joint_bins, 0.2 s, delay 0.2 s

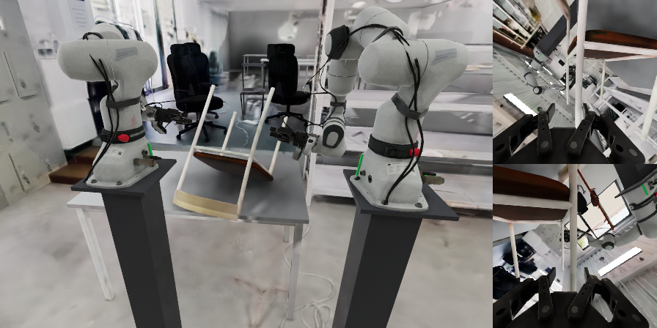R joints 13 68 -3 -104 111 79 49, 508 -41 1073, 12 97 20, -77 -3 63, 66. L joints 33 77 -10 -64 -54 77 -80, 598 409 1097, -10 -99 -6, 75 -3 -66, 66. Camera -756 -96 1476, 90 13 -42, 14 -99 0

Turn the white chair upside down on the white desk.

130 127 131 128 131 132 128 188 125 131 125 129 127 132 127 187
